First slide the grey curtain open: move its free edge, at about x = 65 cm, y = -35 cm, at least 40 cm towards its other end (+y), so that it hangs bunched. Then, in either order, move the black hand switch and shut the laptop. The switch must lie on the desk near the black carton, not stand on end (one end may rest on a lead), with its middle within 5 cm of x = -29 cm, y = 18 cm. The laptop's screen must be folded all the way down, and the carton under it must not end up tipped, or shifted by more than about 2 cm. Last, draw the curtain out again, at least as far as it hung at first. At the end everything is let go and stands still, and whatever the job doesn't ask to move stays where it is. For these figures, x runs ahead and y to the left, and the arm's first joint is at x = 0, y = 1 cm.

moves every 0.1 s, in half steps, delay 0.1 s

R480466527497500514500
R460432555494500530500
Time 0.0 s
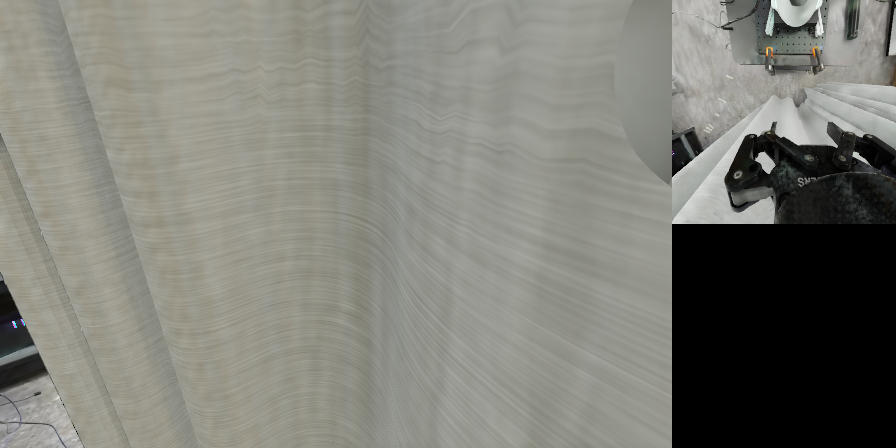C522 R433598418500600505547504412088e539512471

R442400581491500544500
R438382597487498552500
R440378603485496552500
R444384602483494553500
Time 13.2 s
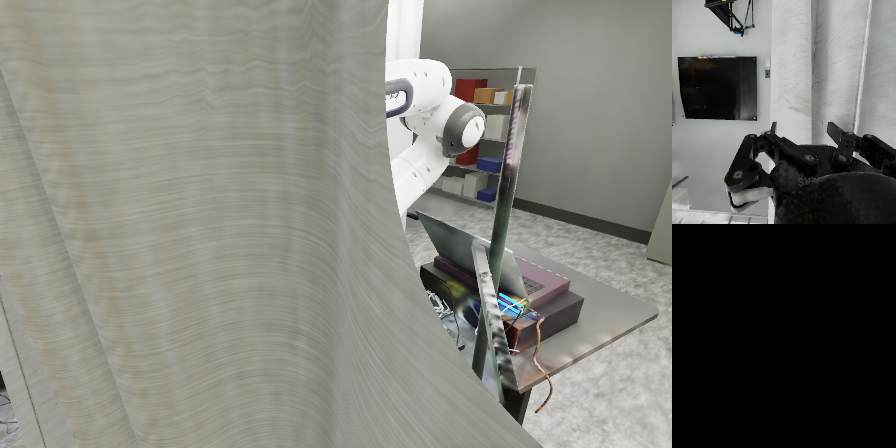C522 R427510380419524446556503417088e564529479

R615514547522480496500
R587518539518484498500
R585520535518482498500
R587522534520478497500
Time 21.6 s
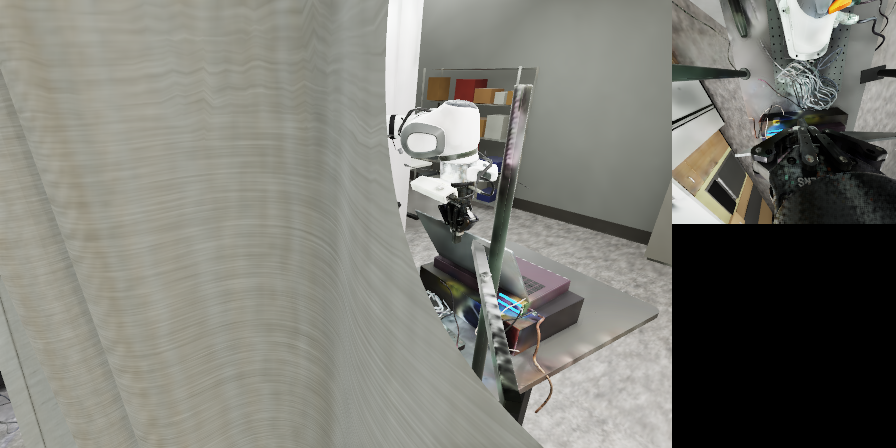C522 R582606474511599505461500592000e463553513

R500510506
R499506504
R499504503
hold
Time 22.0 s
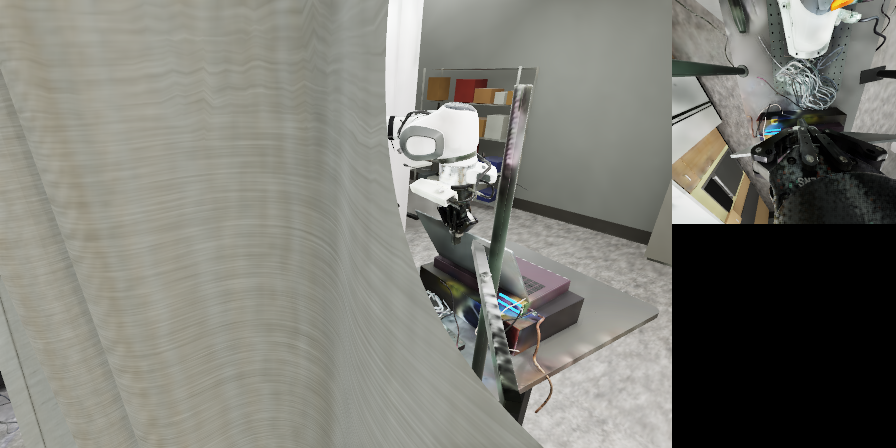C522 R582607475511599506459499591000e463553512

hold
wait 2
R524488513
R548476525
R567466537
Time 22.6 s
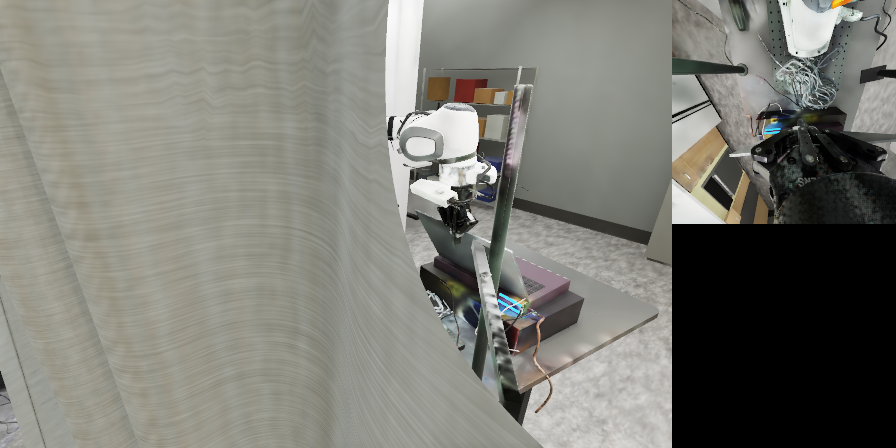C522 R584607477513599506458500591000e464552512

R582460544
R576464540502504506500
R582464544505506507500
R593458555506506504500
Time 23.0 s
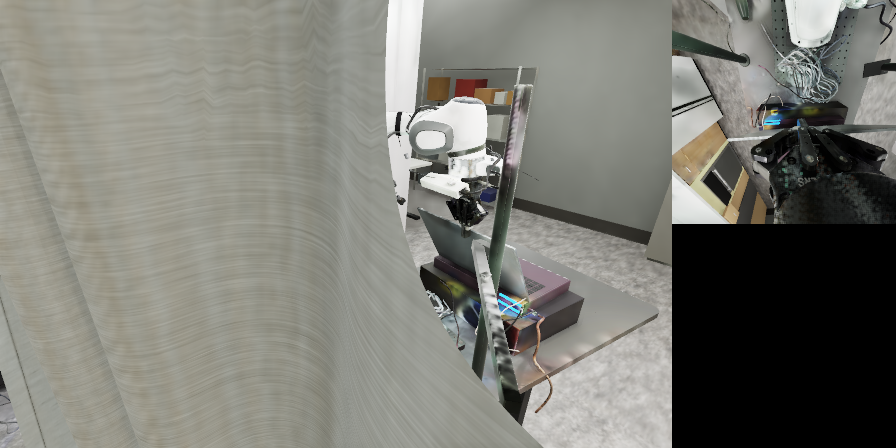C522 R591604480512599504456501590000e470548514

R597454560505506502500
R606456568506506500500
R613460569506506500500
R608464569508506499500
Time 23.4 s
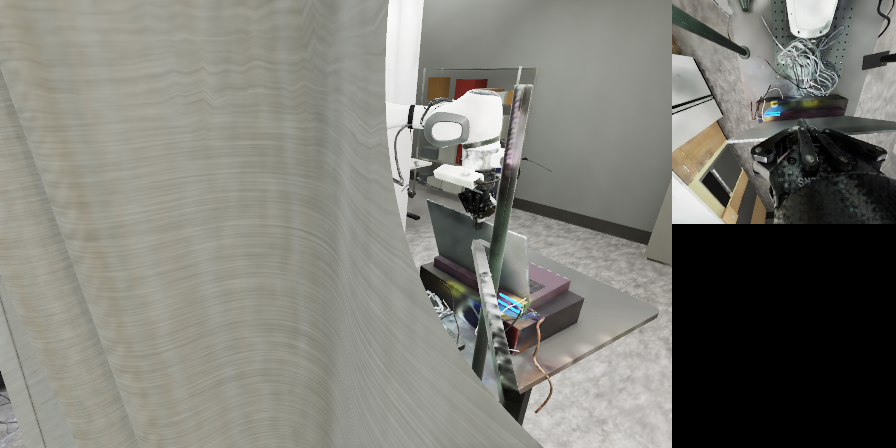C522 R601600486511599503456502590000e479542516

R611472570508506499500
R612476572508506499500
R606480568508506499500
R608488569508506499500
